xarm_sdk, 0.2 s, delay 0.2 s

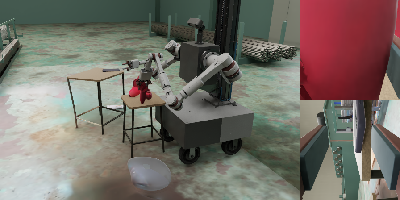R 346 -869 546, 90 43 -1, -1 0 -100, 39. L 393 -119 547, 0 -54 -84, -100 -1 1, 51. Camera 983 1679 1142, -32 -88 -34, -94 34 0
right.set_servo_cartesian([345.9, -869.1, 546.0, -90.5, 0.0, -64.7])
right.set_gripper_position(422)
left.set_servo_cartesian([393.1, -118.6, 546.6, 179.6, -32.7, -89.4])
left.set_gripper_position(556)

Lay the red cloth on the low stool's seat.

right.set_gripper_position(435)
left.set_servo_cartesian([393.0, -107.1, 533.3, 179.7, -29.4, -89.3])
left.set_gripper_position(118)
